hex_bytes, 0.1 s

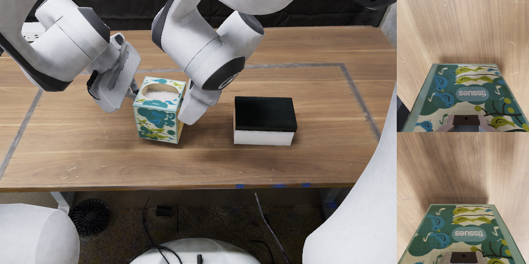R -45 562 587, -50 86 10, -18 1 -98, 0. L -173 553 611, 52 85 -7, 17 -3 99, 0. Camera 695, -1 76 66, 100 2 0

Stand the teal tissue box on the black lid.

800800800800800800FFF8037FD7FE8077FD800FFF
